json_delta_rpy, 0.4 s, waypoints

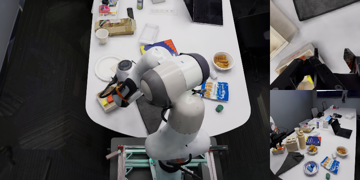R 346 207 158, -2 -3 -100, -100 1 2, 50. Camera -234 173 1378, 46 -1 -89, 0 -100 1

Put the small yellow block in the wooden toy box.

{"arm": {"position": {"x": 34.8, "y": 140.9, "z": -30.7}, "rotation": {"roll": 1.1, "pitch": 3.0, "yaw": 37.2}, "grip": 0.57}}
